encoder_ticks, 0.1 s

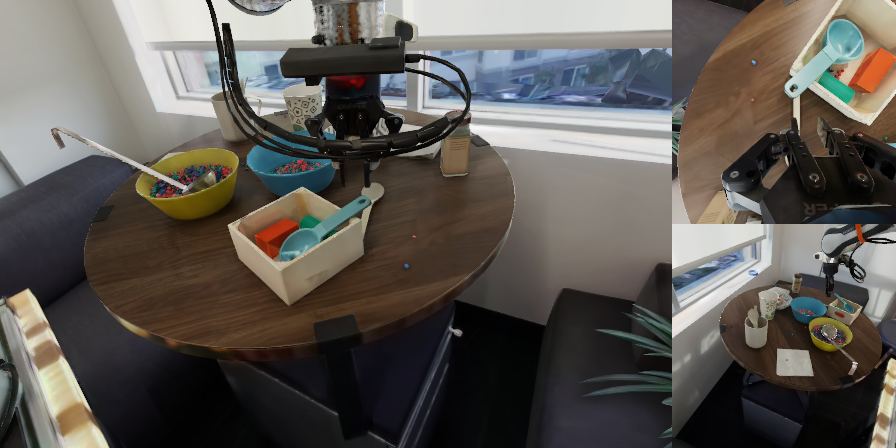R joints 1 21 -24 -102 -1 115 -54, 557 -244 80, -18 -11 -98, -54 84 0, 31. Camera 227 -583 354, 51 62 -60, 71 -70 -11
2061,2284,1775,885,2036,3361,1432,31

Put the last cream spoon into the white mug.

2057,2300,1777,904,2043,3362,1430,31
